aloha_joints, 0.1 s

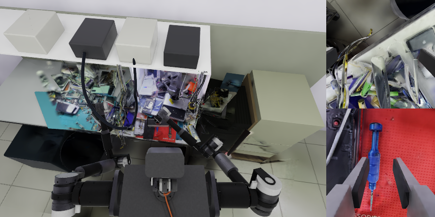R joints 148 -107 -136 -61 17 99 49, 519 44 48, 33 1 -94, 0 -100 -1, 23. L joints -115 -108 85 -106 24 129 -125, 464 423 76, -2 0 -100, 66 75 -1, 82. Camera -85 6 1244, 53 0 -84, 1 -100 0
[-2.005, -1.877, 1.477, -1.854, 0.421, 2.256, -2.188, 1.00, 2.577, -1.862, -2.373, -1.070, 0.300, 1.727, 0.857, 0.28]

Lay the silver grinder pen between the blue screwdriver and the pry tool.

[-2.000, -1.880, 1.478, -1.856, 0.421, 2.253, -2.189, 1.00, 2.524, -1.810, -2.283, -1.139, 0.291, 1.748, 0.703, 0.26]
